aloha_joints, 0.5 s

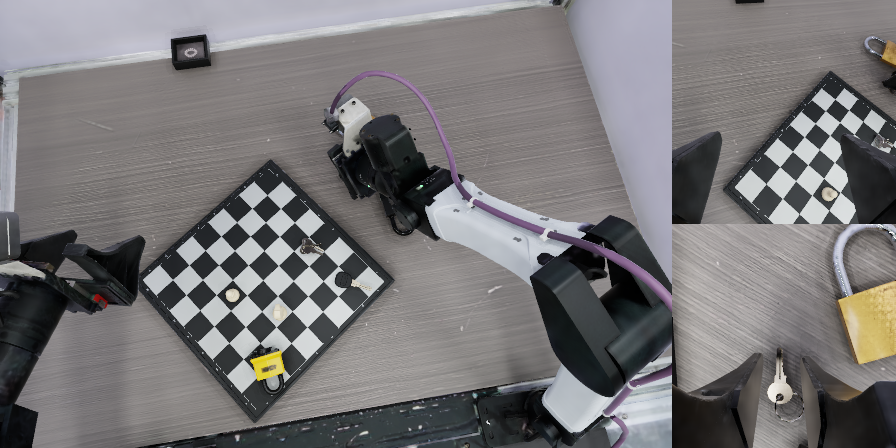R joints 26 116 68 6 -4 -3, 446 -74 28, 64 39 -66, 52 -85 0, 30. L joints 2 52 44 -12 20 -4, 317 257 246, 90 -30 -32, -26 -95 17, 87. Camera 152 0 755, 26 -4 -96, -16 -99 0
[0.028, 0.903, 0.774, -0.215, 0.343, -0.064, 1.00, 0.451, 2.017, 1.185, 0.106, -0.068, -0.061, 0.35]

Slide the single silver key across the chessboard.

[0.028, 0.903, 0.774, -0.215, 0.343, -0.064, 1.00, 0.451, 2.016, 1.150, 0.113, -0.068, -0.060, 0.34]
